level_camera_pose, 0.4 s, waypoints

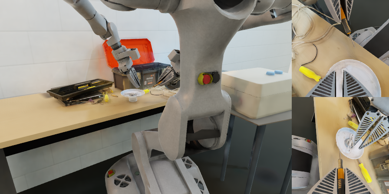R 82 284 1029, -64 73 22, -31 -51 80, 14. L -49 308 1072, 43 90 12, -24 24 -94, 16. Camera 406, 0 34 94, 100 0 0
R521571507436573522469449580014 L488577518543590512476524406016

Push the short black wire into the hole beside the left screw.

R522571507437575520471454584000 L491578522546588513487522403017
